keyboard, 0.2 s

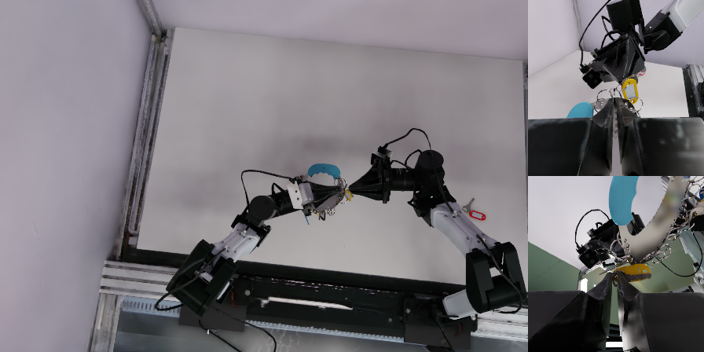R 221 1148 246, -99 10 5, 5 82 -56, 2. L 170 1153 241, 95 -18 27, 27 -2 -96, 2. Camera 1369, 0 97 23, 100 0 0

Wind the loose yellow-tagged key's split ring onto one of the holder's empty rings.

R> d1 f2 s1 k1 x2 L> x2
